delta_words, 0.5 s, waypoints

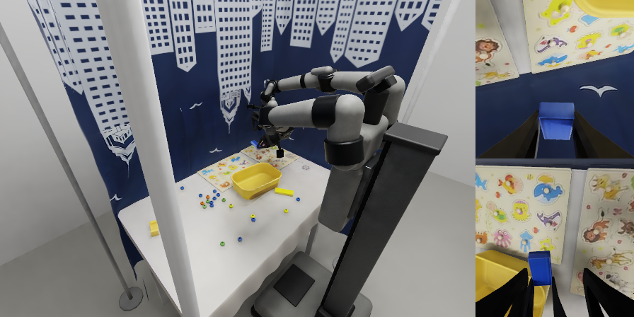R 106 564 1161, -34 94 -6, 65 28 71, 50. L 121 635 1093, -66 69 30, -62 -29 -73, 29. Camera 772, 0 55 84, 100 0 0

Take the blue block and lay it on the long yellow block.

R right 6 down 15 near 14 tipnear 3 open 1 L right 8 up 2 away 9 tipaway 3 cw 3 tipleft 6 close 10
